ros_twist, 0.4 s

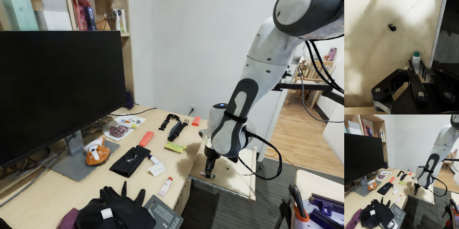R 438 -211 -58, -1 2 -100, -22 97 2, 18. Camera 267 386 550, 48 -74 -46, -82 -57 5

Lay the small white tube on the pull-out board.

twist: {linear: {x: 0.000, y: -0.001, z: 0.001}, angular: {x: 0.00, y: 0.00, z: 0.00}}
gripper: {position: 0.000}
